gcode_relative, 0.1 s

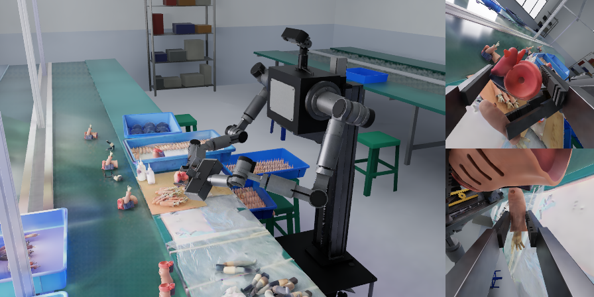R 521 84 125, 33 91 -26, 35 -37 -86, 20. L 561 75 171, 44 -87 -24, -64 -49 59, 57. Camera 943 1614 869, -32 -88 -34, -94 34 0

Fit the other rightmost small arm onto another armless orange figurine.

T1 G91 G1 X-0.1 Y0.2 Z-1.2 A-0.2 B-0.2 C0.1 S0.0
T2 G91 G1 X-0.1 Y0.5 Z-0.7 A0.0 B0.0 C0.0 S16.3
